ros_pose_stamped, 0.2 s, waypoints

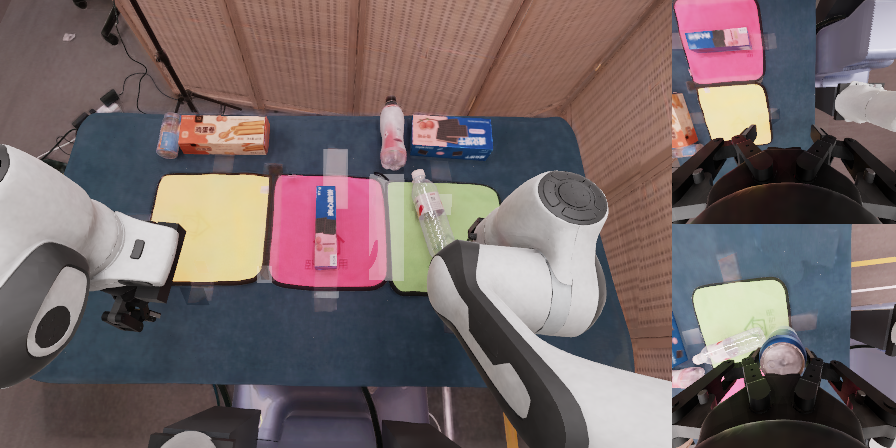R 417 -266 178, 1 -2 -100, -100 8 -1, 61. L 320 249 296, -5 1 -100, -100 1 5, 85. Camera 241 -27 842, 34 3 -94, 8 -100 0
right_pose: {position: {x: 0.4172, y: -0.2658, z: 0.1782}, orientation: {x: 0.679, y: -0.734, z: 0.008, w: 0.003}}
right_gripper: {position: 0.0609}
left_pose: {position: {x: 0.3202, y: 0.2491, z: 0.2964}, orientation: {x: 0.702, y: -0.712, z: -0.020, w: 0.014}}
left_gripper: {position: 0.0849}

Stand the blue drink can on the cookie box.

right_pose: {position: {x: 0.4522, y: -0.1853, z: 0.1782}, orientation: {x: 0.623, y: -0.782, z: 0.001, w: -0.002}}
right_gripper: {position: 0.0207}
left_pose: {position: {x: 0.3201, y: 0.2491, z: 0.2963}, orientation: {x: 0.702, y: -0.712, z: -0.020, w: 0.014}}
